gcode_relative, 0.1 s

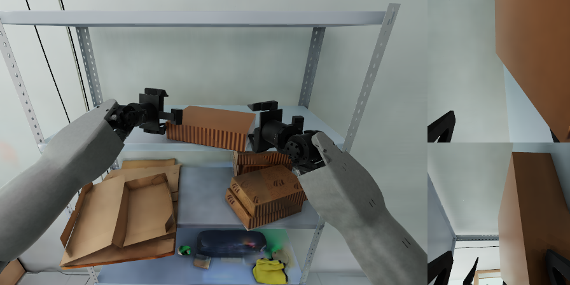R 722 -49 432, 91 40 -9, -8 -4 -100, 89. L 814 223 433, 92 -31 -23, -22 9 -97, 89. Base. Head 0 28. Camera 147 61 664, 88 0 -47, 0 -100 0

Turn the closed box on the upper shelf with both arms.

T1 G91 G1 X8.6 Y-6.3 Z-3.8 A0.2 B0.4 C0.0 S88.7
T2 G91 G1 X-11.8 Y-5.8 Z-0.7 A0.3 B0.0 C-0.4 S89.2
